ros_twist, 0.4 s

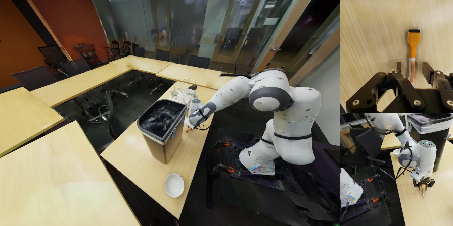R 477 -206 20, -1 1 -100, 86 -51 -1, 39. Camera 512 407 828, 20 -67 -71, -96 -27 -2

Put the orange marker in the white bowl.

twist: {linear: {x: -0.001, y: 0.001, z: -0.001}, angular: {x: -0.01, y: -0.01, z: -0.01}}
gripper: {position: 0.038}
